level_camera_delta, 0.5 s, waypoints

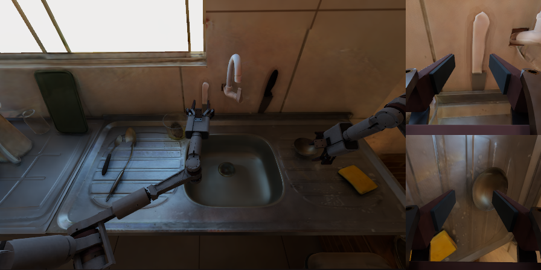R 415 575 465, 0 90 43, 0 -43 90, 55. L -12 496 669, 8 -1 100, 100 -1 -8, 52. Base. Head 0 46. Camera 648, -1 72 70, 100 1 0

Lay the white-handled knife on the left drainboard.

R500500500500500500501 L510507499501503502501 B500500500 E500500
